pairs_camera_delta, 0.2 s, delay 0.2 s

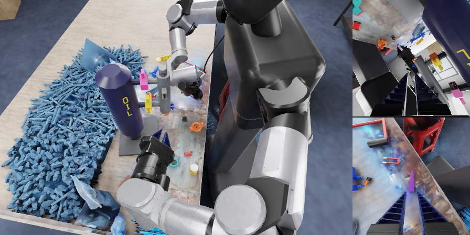R 106 -113 1084, 31 14 94, 77 54 -34, 28. L -47 55 709, 12 -52 85, -78 -57 -24, 19. Camera 887, 0 -53 -85

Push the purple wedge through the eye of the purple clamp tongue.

R: position x=+4 y=+1 z=+12 rotation rx=-0.6 ry=+0.5 rz=-0.3 grip=+1 | L: position x=+0 y=+0 z=+0 grip=-1
